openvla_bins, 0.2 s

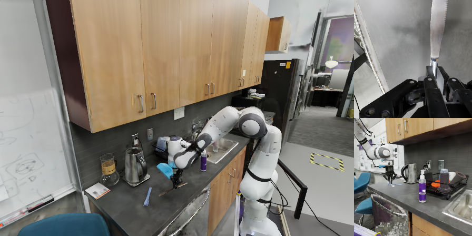R -11 446 1106, 0 96 29, -56 -24 79, 12. Camera 951, 0 -95 -30

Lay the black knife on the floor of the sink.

132 100 117 128 128 128 1
